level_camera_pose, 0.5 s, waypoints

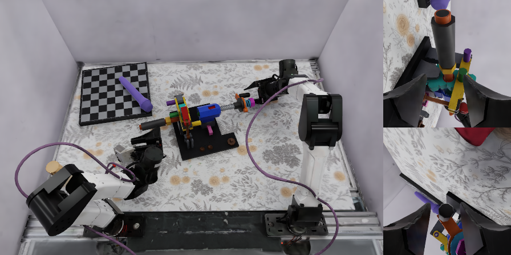R 223 894 696, -50 76 43, 21 58 -79, 42. L -145 851 481, -15 28 95, -2 -96 28, 55. Camera 963, -2 86 51, 100 2 0
R556724424450576543521558421042 L464713370485528595498404528055

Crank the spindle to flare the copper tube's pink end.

R555724424450576543520558421041 L462710371481526595495403525054
